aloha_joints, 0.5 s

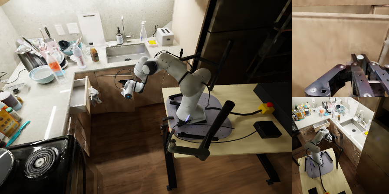R joints -47 80 8 -75 -130 120 -24, 600 481 -180, 96 5 -29, 6 -100 1, 13. Camera -673 349 881, 70 -4 -72, -5 -100 0
[-0.818, 1.388, 0.146, -1.318, -2.275, 2.087, -0.427, 0.15]

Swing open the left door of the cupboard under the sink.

[-0.623, 1.441, 0.291, -1.303, -1.980, 1.730, -0.475, 0.00]
